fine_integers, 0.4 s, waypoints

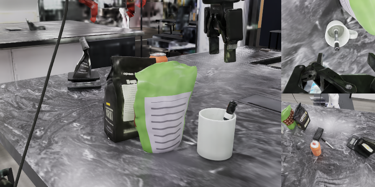R 421 -503 223, 6 -5 -100, 64 77 0, 88. Camera -184 -829 354, 70 65 -30, 68 -73 0
42054,-50287,22281,10486,28791,-447,8780

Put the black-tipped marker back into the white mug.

done
